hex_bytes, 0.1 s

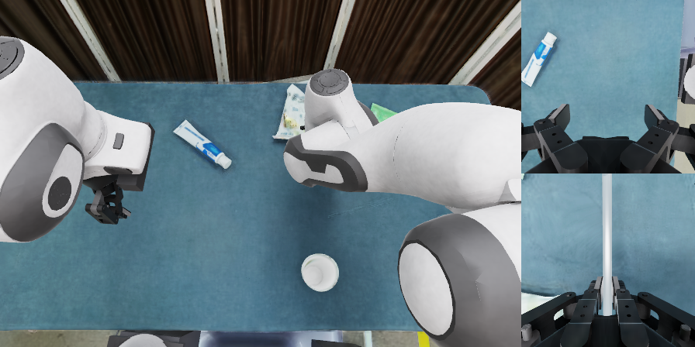R 173 822 361, 14 99 -2, 1 -2 -100, 11. L -221 555 185, 3 100 0, -7 0 -100, 85. Camera 872, 1 93 36, 100 -1 0

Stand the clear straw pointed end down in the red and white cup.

80580C7DA7FA7E87EADE9800800800800800800004
